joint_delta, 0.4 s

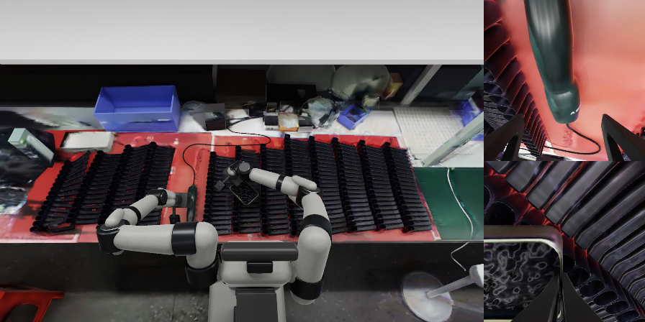R joints -51 9 -71 -79 -33 19 -77, 445 81 94, 0 -2 -100, 71 70 -1, 3. L joints -52 78 -80 -103 -88 -27 -3, 339 320 100, 31 -20 -93, 7 98 -19, 67. Camera -124 41 1289, 50 1 -86, 2 -100 1

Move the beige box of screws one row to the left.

R542456525503492702498497 L500500500500500500500501
